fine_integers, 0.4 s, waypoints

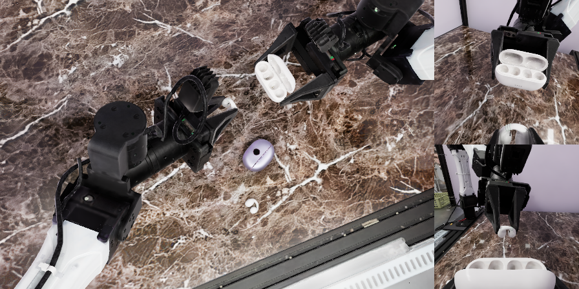R 299 -60 180, -16 99 0, 99 16 -2, 68. L 285 27 186, 23 -91 -34, -93 -31 18, 26. Camera 135 98 757, 18 -7 -98, -37 -93 0
29863,-6039,18026,-11023,-12658,-10737,6809,28469,2685,18579,17582,-11119,10598,2591

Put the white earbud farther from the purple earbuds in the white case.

29941,-6100,18062,-11031,-12630,-10806,2712,30021,479,21679,15736,-11532,12591,2208
